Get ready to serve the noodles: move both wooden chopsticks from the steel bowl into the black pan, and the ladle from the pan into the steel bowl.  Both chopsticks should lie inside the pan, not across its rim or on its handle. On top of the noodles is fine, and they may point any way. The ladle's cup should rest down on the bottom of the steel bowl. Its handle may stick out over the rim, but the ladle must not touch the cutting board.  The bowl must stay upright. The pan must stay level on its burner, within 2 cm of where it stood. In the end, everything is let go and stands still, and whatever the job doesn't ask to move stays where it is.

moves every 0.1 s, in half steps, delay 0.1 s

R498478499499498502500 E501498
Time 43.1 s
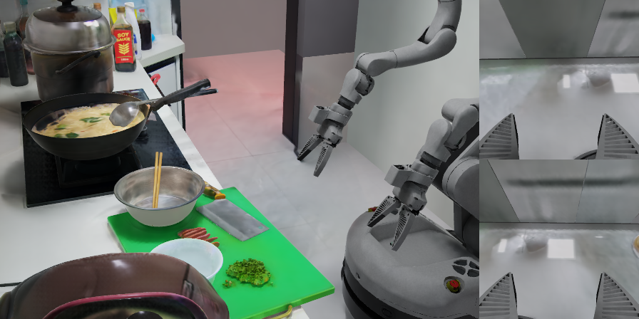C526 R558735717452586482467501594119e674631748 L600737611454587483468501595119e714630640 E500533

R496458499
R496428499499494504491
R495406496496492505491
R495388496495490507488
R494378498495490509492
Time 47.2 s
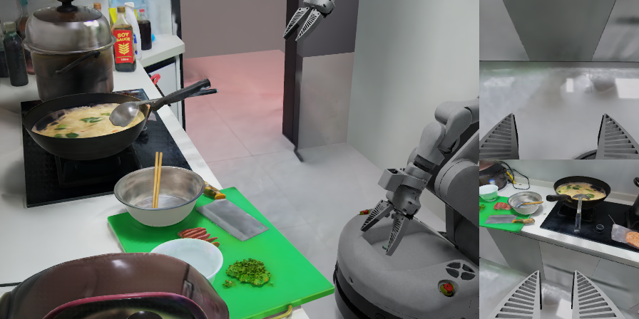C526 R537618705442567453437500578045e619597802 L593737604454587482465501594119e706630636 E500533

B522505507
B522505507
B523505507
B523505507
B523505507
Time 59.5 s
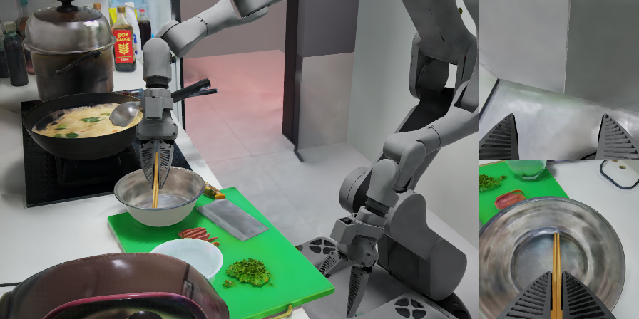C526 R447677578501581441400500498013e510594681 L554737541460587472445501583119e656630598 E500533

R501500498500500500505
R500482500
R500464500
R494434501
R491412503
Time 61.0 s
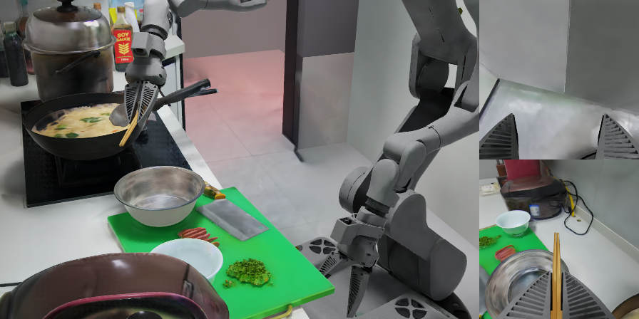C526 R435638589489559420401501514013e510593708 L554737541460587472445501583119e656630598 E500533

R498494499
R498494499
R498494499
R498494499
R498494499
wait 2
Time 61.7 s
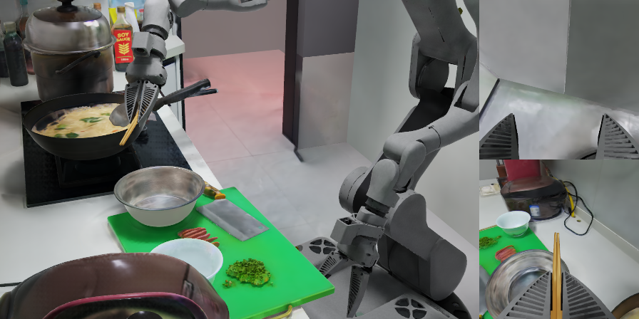C526 R435638589489559420401500514013e510593709 L554737541460587472445501583119e656630598 E500533

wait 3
R485500514500504500500
R472500530500508500500
R450504555500514500500
R434506571500518500500
R422508585501522498500
R419508590501524498500
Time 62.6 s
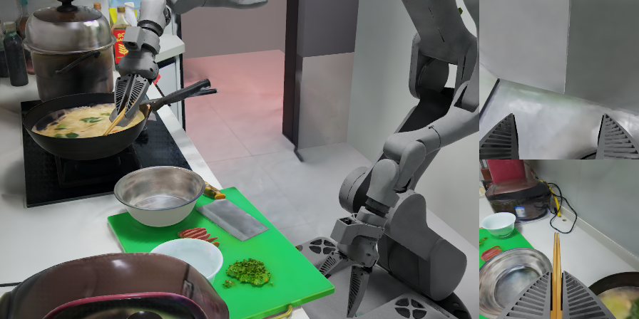C526 R422636602479558421403500526013e511592712 L554737541460587472445501583119e656630598 E500533

R416508593503524499500
R416508593503524499500
R415506592500524500500
R416504590500524500500e497500493
R418508591501526498500
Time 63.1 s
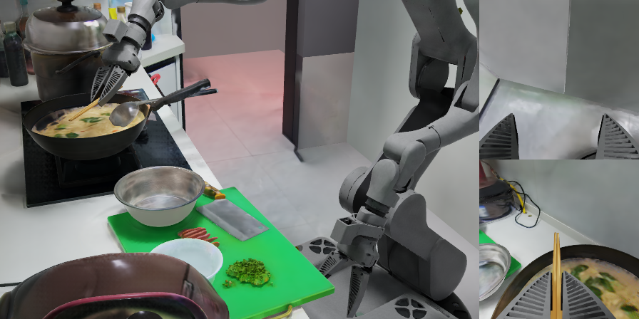C526 R400635625462557427411499545013e510590714 L554737541460587472445501583119e656630598 E500533

R425524587502526497500
R433546576504520498500
R442560560504512498500
R473574528503504495500
R491568503
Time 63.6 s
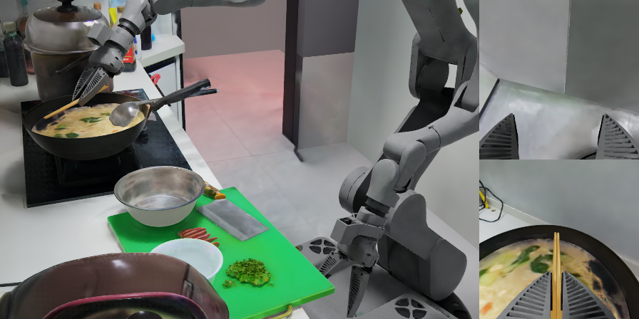C526 R385647642454560435418500558013e509590708 L554737541460587472445501583119e656630598 E500533

R501564496
R502560497
R504546498
R503536495
R504522498
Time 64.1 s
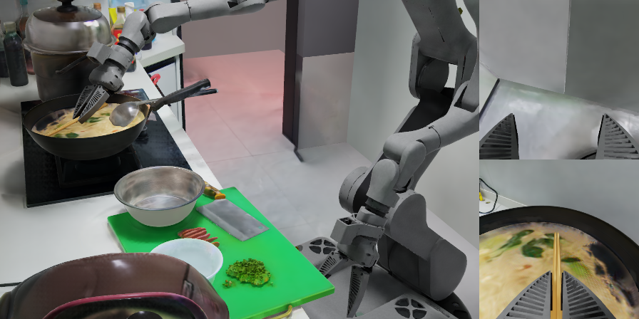C526 R385659641454560435419501558013e508592700 L554737541460587472445501583119e656630598 E500533

R503510495
R504506498
R503506499
R503506499
R504506501
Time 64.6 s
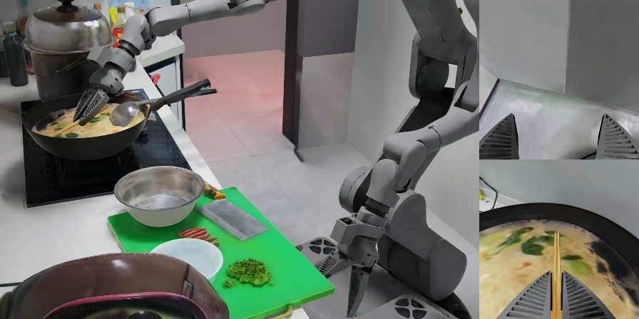C526 R385660641454560435418501558013e508592698 L554737541460587472445501583119e656630598 E500533

R503504499
R503506502
R502506504
R502504501
hold
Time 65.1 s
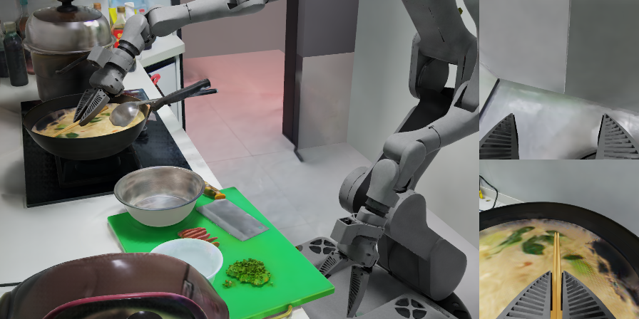C526 R385660641455561435418501558013e508592698 L554737541460587472445501583119e656630598 E500533

hold
R501502503503500499515
R499502502503500499515
R498498499500500500511
R498496499
R498494496
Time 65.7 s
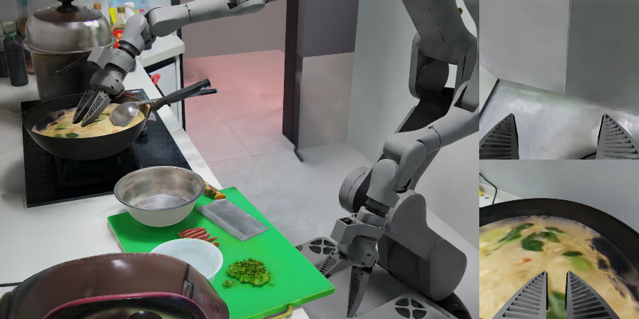C526 R386661641455562436418501558027e508592698 L554737541460587472445501583119e656630598 E500533

R498494496
R499496497e503502507
R505484506e508506535
R503462514
R517458524
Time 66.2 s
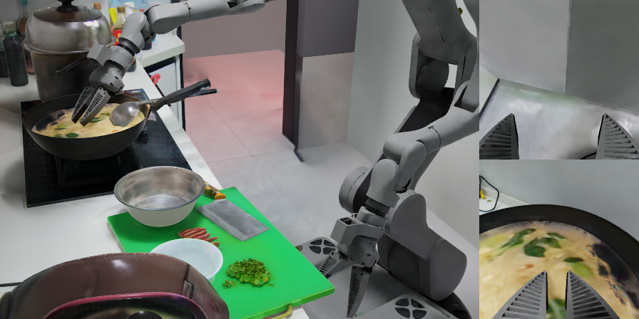C526 R386656641455561435418500557027e509592704 L554737541460587472445501583119e656630598 E500533

R524450529
R532450532502504504500
R536452529502506508500
R548468528506506509500
R551472528505506511500
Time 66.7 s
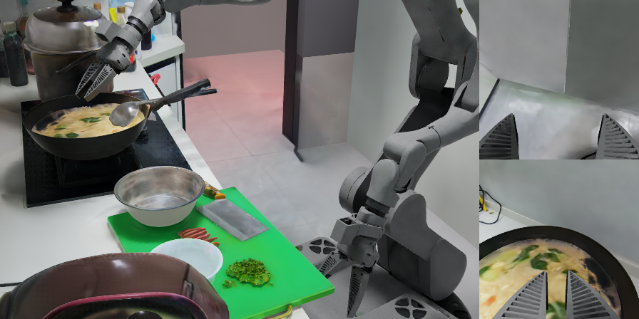C526 R391638646447556436421495561027e516591724 L554737541460587472445501583119e656630598 E500533

R553482525505506511500e554500574
R553490522504506508500e551504560
R561508518504504505500
R558502518505504506500
R560502519508502510500
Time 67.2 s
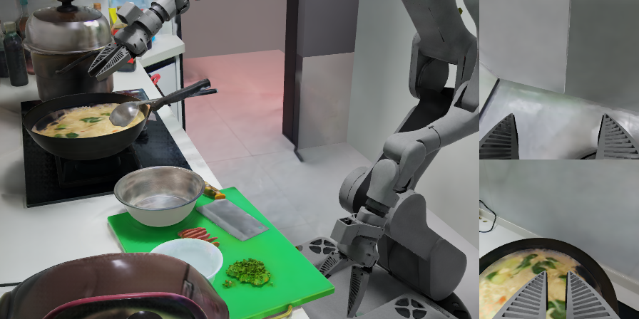C526 R400626651437549440426485566027e528591740 L554737541460587472445501583119e656630598 E500533

R562508519509502511500e561528535
R568520520512502511500e567544527
R568516525509502511500
R573512528515500517500
R579514533523498523500
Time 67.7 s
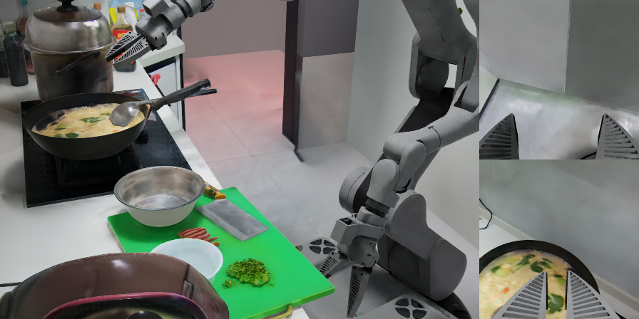C526 R412619657427541446432466565027e545594750 L554737541460587472445501583119e656630598 E500533

R595516539528496527506
R603516544528496529506
R608518548527496531506
R607514549527498531500
R608510551529498532505
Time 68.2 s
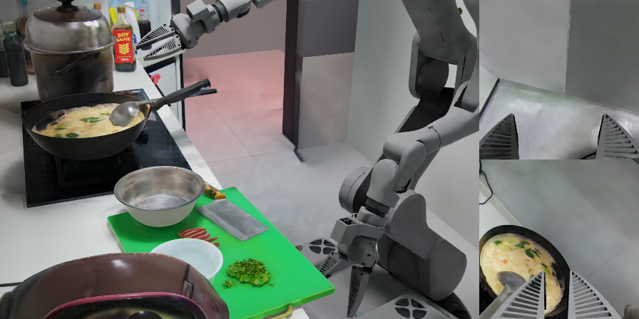C526 R434616668416529453448431550033e571592761 L554737541460587472445501583119e656630598 E500533

R606508551529496532500
R601516550527496531505e625446520
R602524549527498531500e614442511
R604534550526500530508
R604544550525498527507
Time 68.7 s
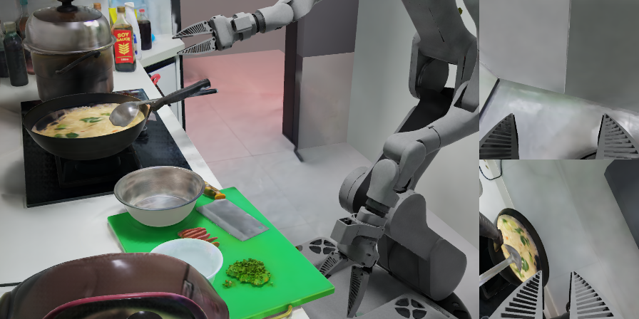C526 R458615680411510456476407528040e599581766 L554737541460587472445501583119e656630598 E500533

R601562550523498526511
R600576549523500526509
R587580543522500525512
R576580541522500525509
R547578527516502519507e525552471
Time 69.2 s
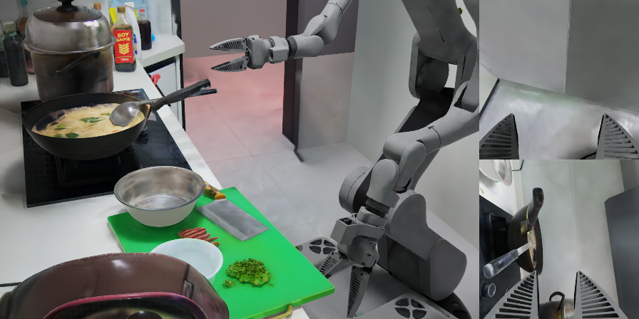C526 R483631689411496454500400507056e610577764 L554737541460587472445501583119e656630598 E500533

R522576518509502511500e521564463
R498568506
R486566495
R482546490
R487532491e501542474
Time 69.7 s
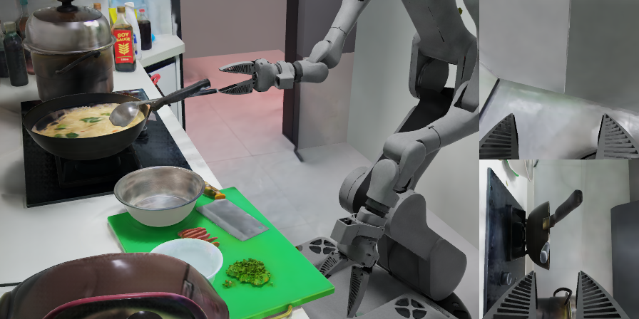C526 R483647691411494455505400502059e612589758 L554737541460587472445501583119e656630598 E500533

R495518494e509526480
R497510501
hold
hold
hold
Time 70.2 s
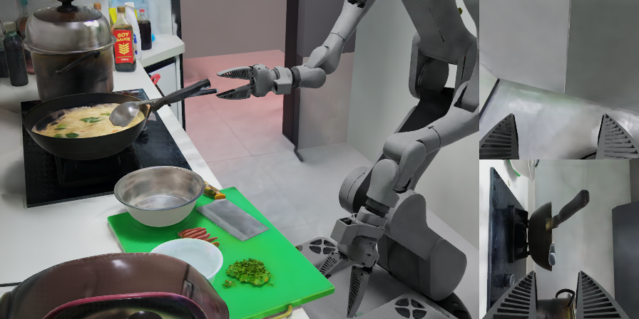C526 R482649690411494455506400503059e612594755 L554737541460587472445501583119e656630598 E500533

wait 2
R489504488
R480504476
R465502459500500500496
R457500446
R454494447499500502494e481544475
R454492454e481540475
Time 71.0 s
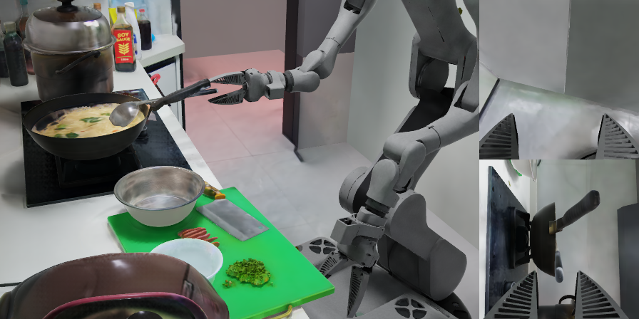C526 R474651681411495455504400502054e608600752 L554737541460587472445501583119e656630598 E500533

R455492464
R457492468
R464494478
R473496486
R486500493
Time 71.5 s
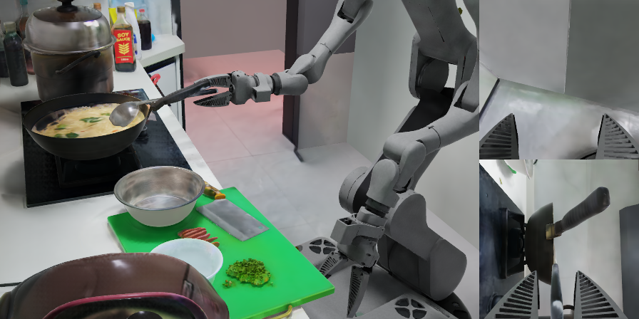C526 R465650674411494455505400503052e604606748 L554737541460587472445501583119e656630598 E500533

R496502499
hold
hold
hold
hold
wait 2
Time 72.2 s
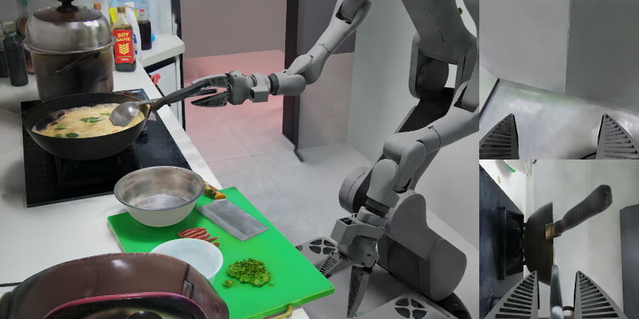C526 R464650674411494455505400503052e602607748 L554737541460587472445501583119e656630598 E500533

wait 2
R500500500500500500460
R500500500500500500460
R500500500500500500468
R501500498500500500482
R501500498500500500483
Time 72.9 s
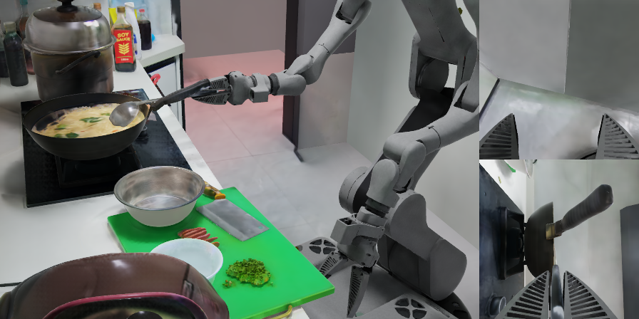C526 R464650674411494455505400503019e603606748 L554737541460587472445501583119e656630598 E500533

R500500500500500500483
R500484500
R500468500
R500446500
R499434502
R500416500
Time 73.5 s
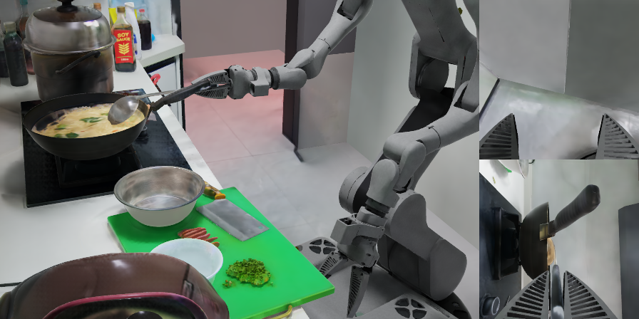C526 R464642674411495455504400503018e604603751 L554737541460587472445501583119e656630598 E500533

R500402500
R503396499
R506402499
R504416498
R503430499
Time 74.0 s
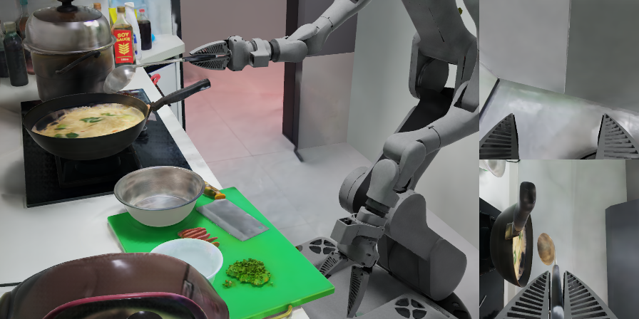C526 R464619674411495455505400503018e607594757 L554737541460587472445501583119e656630598 E500533

R502448501
R502460501
R501478503
R499488502
R499492502
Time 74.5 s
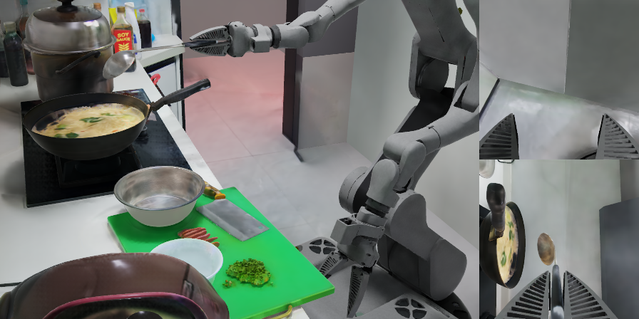C526 R464612674411495455504400503018e609590759 L554737541460587472445501583119e656630598 E500533

R499492502
R499492502
R499492502
R500492500
R500494500
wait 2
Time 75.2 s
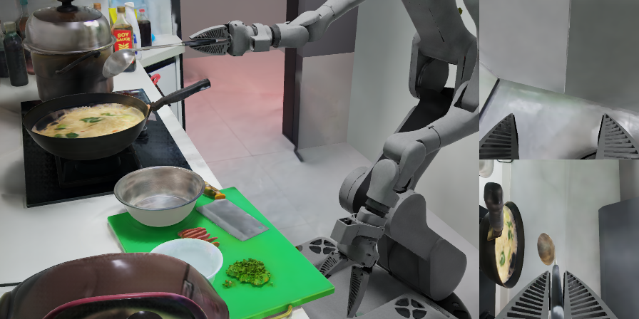C526 R464611674411494455505400503018e609591758 L554737541460587472445501583119e656630598 E500533

hold
R508500481
R516500463
R525500435501498498490
R531494419
R536490408499498497490
R535490407
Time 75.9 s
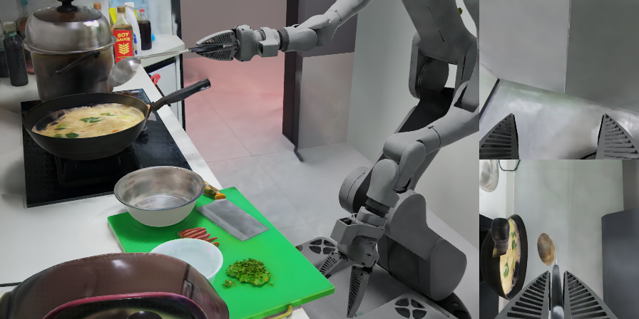C526 R472613659411498455502400501018e608596755 L554737541460587472445501583119e656630598 E500533

R534488409500498500490
R529486413
R530486411500500500490
R530488411
R532490408498500499490
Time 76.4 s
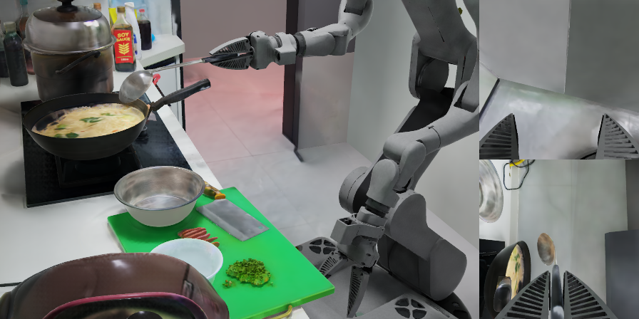C526 R482612636412500453500400500018e607609743 L554737541460587472445501583119e656630598 E500533

R534492402499500497490
R537496397499500497490
R539496391499498497490
R542508390501498496490
R539516394
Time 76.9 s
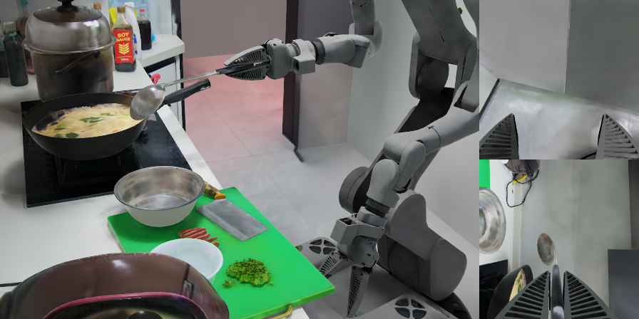C526 R492613611412503453497400499018e612619722 L554737541460587472445501583119e656630598 E500533

R537546404501498498490e510516422
R532568418502498497490e500512440
R520588446
R513602463
R508610481
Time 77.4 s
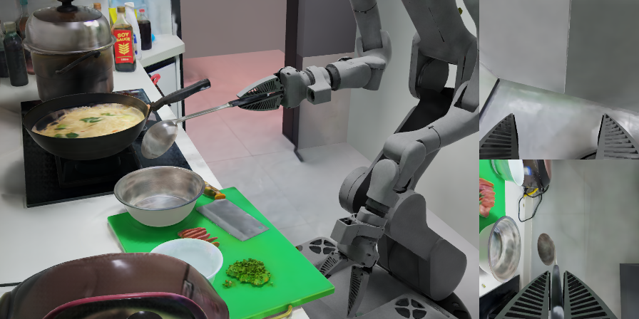C526 R499632594412506453495400498018e614622707 L554737541460587472445501583119e656630598 E500533

R503610492
R498596499
R501584496
R501566496
R499552494
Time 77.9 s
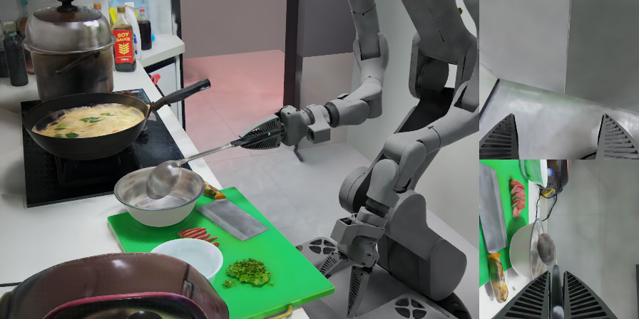C526 R499655594412506453495400498018e612624704 L554737541460587472445501583119e656630598 E500533

R501544491
R501544491
R501538491
R501530491
R501514491
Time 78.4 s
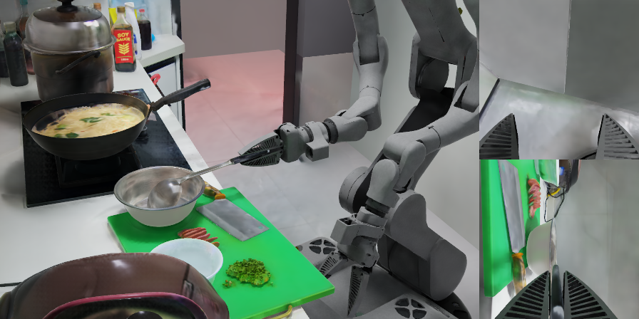C526 R499666594412506453495400497018e611624701 L554737541460587472445501583119e656630598 E500533

R500504493
R502502494
R502500494
R502500494
R502500494
R501500496
hold
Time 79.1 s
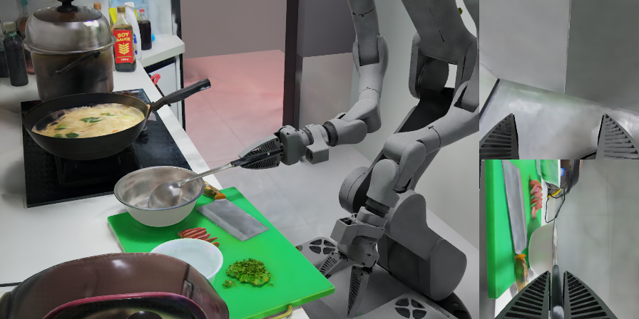C526 R499666593412505453495400498018e610624700 L554737541460587472445501583119e656630598 E500533

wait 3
R501500498500500500525
R501500498500500500525
R500500500500500500521
hold
hold
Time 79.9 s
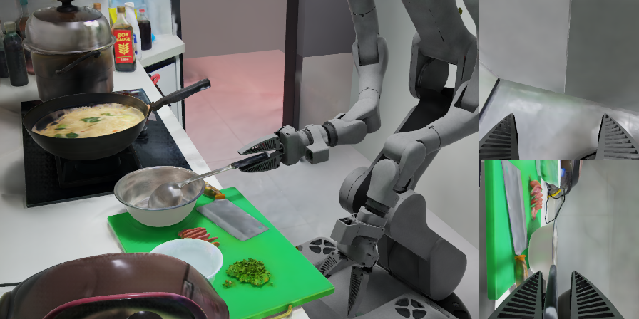C526 R499666593412505453495400497040e611624700 L554737541460587472445501583119e656630598 E500533

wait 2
R514500507
R529500515
R553498529
R564496541
R569498552
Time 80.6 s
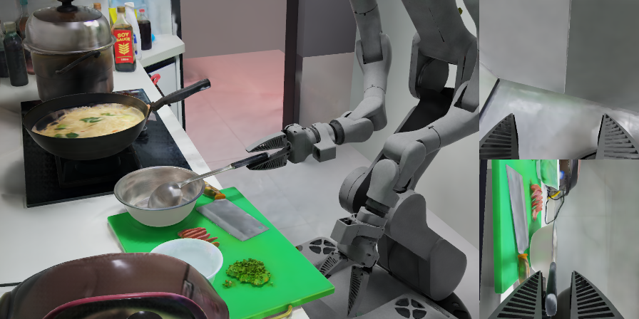C526 R508665597412505452495400498040e615622704 L554737541460587472445501583119e656630598 E500533

R568498559
R560500558
R550502551
R537502538
R527502528
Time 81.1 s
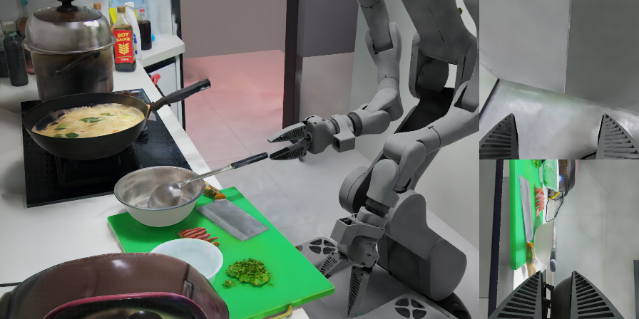C526 R520664609412505452496400498040e622616713 L554737541460587472445501583119e656630598 E500533

R515502517
R507502507
R503500502
hold
hold
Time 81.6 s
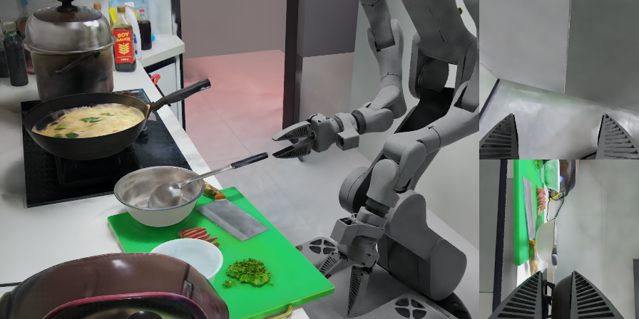C526 R522664611412505452495400498040e624614715 L554737541460587472445501583119e656630598 E500533

hold
hold
hold
hold
hold
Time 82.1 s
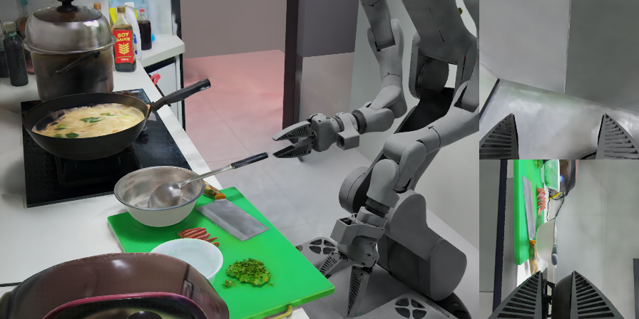C526 R522664611412505452495400498040e624614715 L554737541460587472445501583119e656630598 E500533

hold
hold
hold
hold
hold
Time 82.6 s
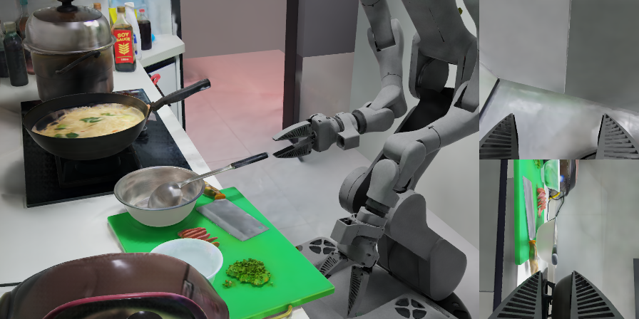C526 R522664611412505453495400497040e624614715 L554737541460587472445501583119e656630598 E500533

done
